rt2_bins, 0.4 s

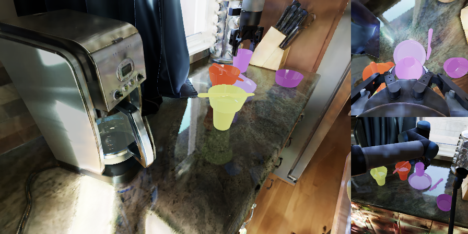R 588 -251 170, 0 0 -100, -44 -90 0, 73. Camera 260 529 431, 54 -59 -60, -74 -67 -1

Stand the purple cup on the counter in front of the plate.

0 65 170 113 128 128 142 155
